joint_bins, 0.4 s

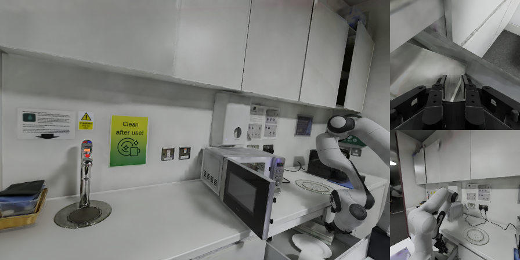R joints -1 52 26 -154 -116 107 151, 236 30 -130, 43 -56 -71, -80 -60 0, 24. Camera -194 1327 489, 84 -53 -10, -52 -85 10

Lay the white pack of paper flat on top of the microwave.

117 131 134 125 129 127 132 72
